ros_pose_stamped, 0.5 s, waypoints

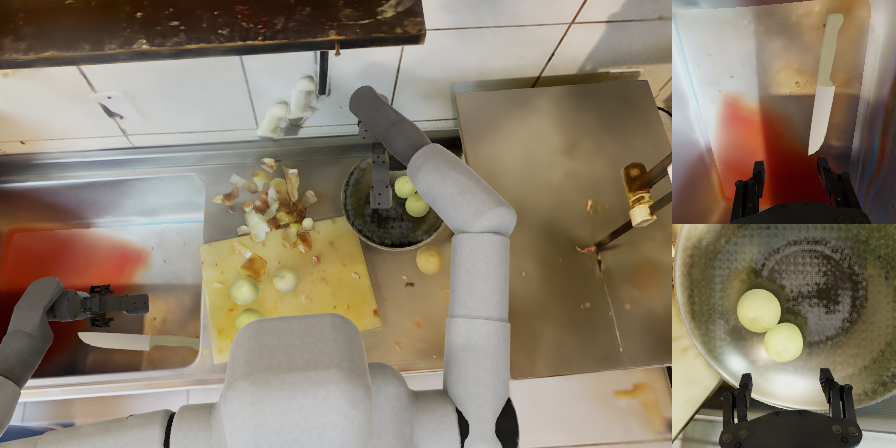R 549 -214 380, -1 -29 -96, 18 94 -29, 70. L 299 477 283, 20 0 -98, -98 0 -20, 55. Camera 12 -29 1476, 36 -2 -93, -6 -100 0
right_pose: {position: {x: 0.5487, y: -0.2137, z: 0.3801}, orientation: {x: 0.090, y: 0.985, z: -0.147, w: 0.010}}
right_gripper: {position: 0.0703}
left_pose: {position: {x: 0.2985, y: 0.4775, z: 0.2832}, orientation: {x: -0.704, y: 0.703, z: -0.072, w: 0.073}}
left_gripper: {position: 0.0547}

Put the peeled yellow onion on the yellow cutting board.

right_pose: {position: {x: 0.5491, y: -0.2366, z: 0.3033}, orientation: {x: 0.089, y: 0.985, z: -0.147, w: 0.009}}
right_gripper: {position: 0.0724}
left_pose: {position: {x: 0.2985, y: 0.4778, z: 0.2832}, orientation: {x: -0.704, y: 0.702, z: -0.073, w: 0.073}}
left_gripper: {position: 0.0552}
